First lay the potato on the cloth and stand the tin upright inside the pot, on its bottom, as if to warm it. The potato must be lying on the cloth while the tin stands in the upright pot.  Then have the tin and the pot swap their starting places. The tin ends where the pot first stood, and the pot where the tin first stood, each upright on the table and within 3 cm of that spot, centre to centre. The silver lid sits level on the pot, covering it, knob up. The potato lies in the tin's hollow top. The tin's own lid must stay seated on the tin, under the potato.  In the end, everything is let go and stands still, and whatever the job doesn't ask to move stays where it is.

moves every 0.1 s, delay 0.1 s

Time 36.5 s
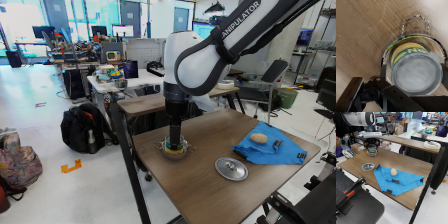C525 R506587370500600499492499400068e586455313

R500499499500500500460
R500499499500500500460
R500499499500500500460
hold
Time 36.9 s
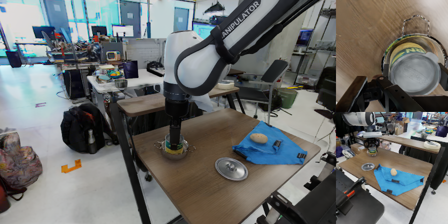C525 R506587370500600500492500400065e586454313

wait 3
R503488496
R506478493
R506464493
R507454492
R514453497
R521456502
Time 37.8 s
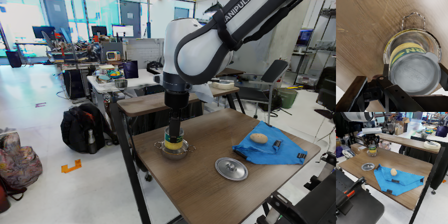C525 R506578370500600501492501400065e587449311

R534474513
R543491522
R551511532
R555524540
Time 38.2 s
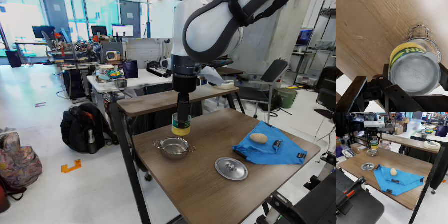C525 R514569376501600501492501400065e592443311

R554530541
R550534541
R536536536
R525537531
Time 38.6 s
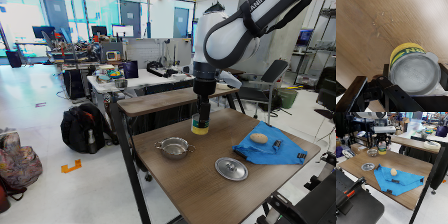C525 R532576387502600499491499400065e599446315

R511534522501500503490
R502531515501499503490
R496522510
R494514509
